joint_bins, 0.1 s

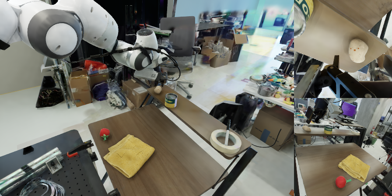R joints 12 55 11 -74 -5 153 -15, 795 297 204, 36 23 -91, -56 83 -1, 75. Camera 286 -435 649, 44 73 -52, 85 -52 0

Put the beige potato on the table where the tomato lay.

128 128 128 128 128 128 128 217
